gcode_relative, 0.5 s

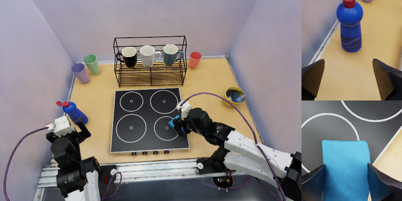R 196 -131 104, 62 48 -63, 61 -79 0, 66. L 166 371 202, 90 37 -23, 38 -93 1, 84. Camera -129 27 879, 52 -2 -85, -7 -100 -2

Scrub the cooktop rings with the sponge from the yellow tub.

T1 G91 G1 X7.8 Y6.8 Z-28.3 A-2.4 B2.9 C0.0 S24.4
T2 G91 G1 X0.0 Y0.0 Z0.0 A0.0 B0.0 C0.0 S84.8
